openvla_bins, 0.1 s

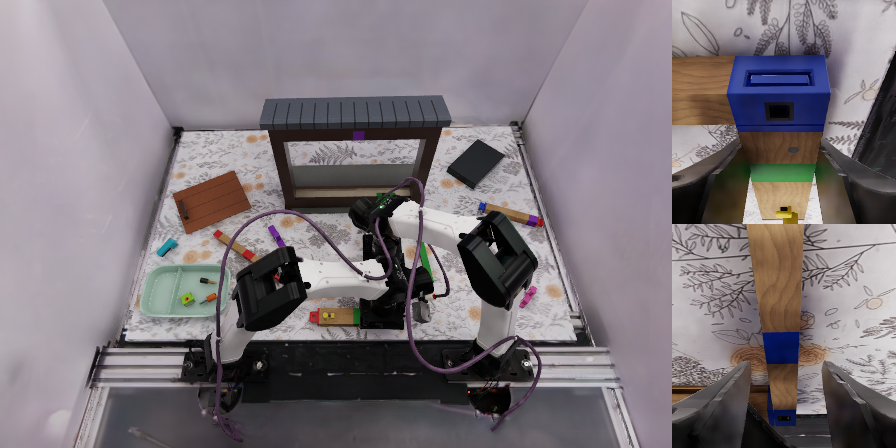R 116 137 980, 3 51 86, 100 0 -3, 47. L 73 230 949, 2 51 86, -1 86 -51, 40. Camera 949, -2 -51 -86

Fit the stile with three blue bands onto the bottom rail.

140 117 121 135 124 130 130 128 128 128 128 128 128 0
